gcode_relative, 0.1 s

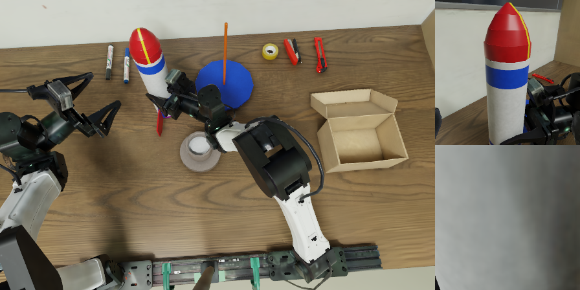R 487 117 146, 55 84 0, 84 -55 1, 68. L 395 210 288, 66 -75 2, -75 -66 0, 93. Camera 54 -25 835, 34 -2 -94, -7 -100 0

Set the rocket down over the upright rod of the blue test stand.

T1 G91 G1 X-0.1 Y-0.1 Z5.2 A0.1 B-0.2 C0.0 S26.9
T2 G91 G1 X0.0 Y0.0 Z0.0 A0.0 B0.0 C0.0 S94.1
